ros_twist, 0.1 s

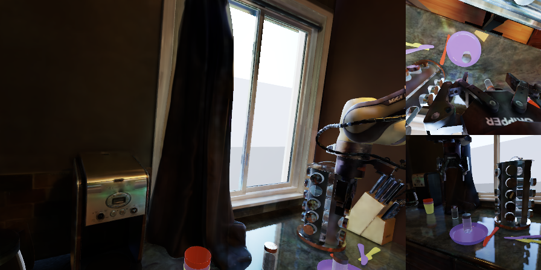R 352 -121 260, -1 5 -100, -24 97 5, 88. Camera 32 588 525, 86 -50 -10, -50 -86 8

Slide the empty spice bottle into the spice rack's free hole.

twist: {linear: {x: 0.006, y: -0.033, z: -0.049}, angular: {x: -0.03, y: 0.00, z: 0.05}}
gripper: {position: 0.088}
